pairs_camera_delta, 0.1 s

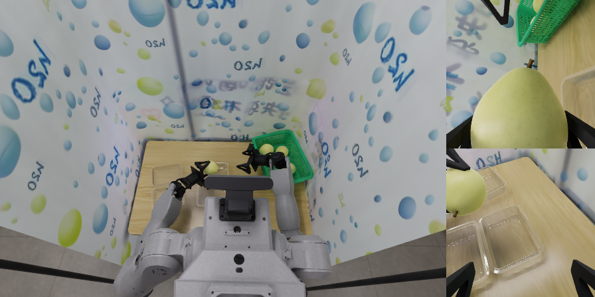R 98 61 1296, -83 1 56, 38 -73 57, 89. L -74 104 1288, 72 -45 54, 8 82 57, 75. Camera 1343, -1 -53 -85

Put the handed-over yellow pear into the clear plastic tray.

R: position x=+24 y=+3 z=+3 rotation rx=+0.4 ry=+4.0 rz=+1.7 grip=+1 | L: position x=-33 y=+15 z=-6 rotation rx=-3.7 ry=-4.9 rz=-2.8 grip=-6
